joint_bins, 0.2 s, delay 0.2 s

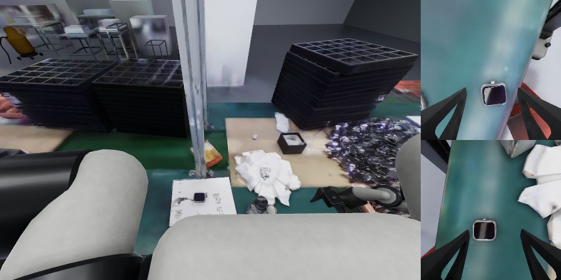R joints -23 94 -64 -101 0 -30 -38, 253 -339 79, -7 49 -87, 99 14 0, 73. L joints -4 101 -55 -79 18 -43 -29, 199 499 64, 15 -39 -91, -95 -32 -2, 73. Torso joints 709. Base. Camera 65 60 650, 70 0 -72, -1 -100 -1

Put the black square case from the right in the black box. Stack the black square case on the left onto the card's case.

129 126 128 129 128 128 129 207 130 126 130 134 129 123 126 209 128 128 128 128
